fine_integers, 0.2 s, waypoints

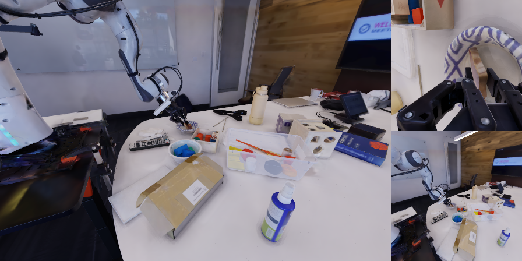R 623 204 53, 51 -43 -75, -57 48 -66, 24. Camera 359 -603 454, 34 82 -47, 92 -38 0
62344,20396,5333,-11332,24333,-9222,2402

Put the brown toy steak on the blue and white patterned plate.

61909,20658,5829,-11388,24350,-9322,3570
